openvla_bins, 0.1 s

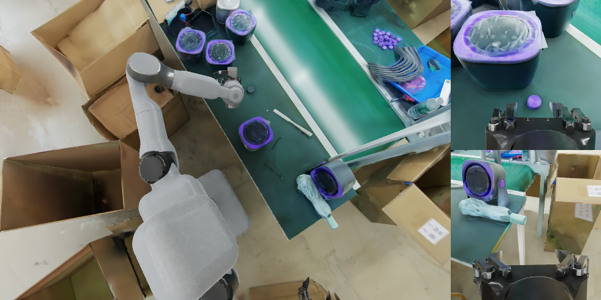R 356 513 879, 48 -48 73, 79 60 -13, 88. L 29 -378 1209, 1 -49 87, 100 0 -1, 54. Camera 1133, 0 -22 -97

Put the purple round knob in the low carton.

128 128 128 128 128 128 255 128 127 129 128 128 128 158
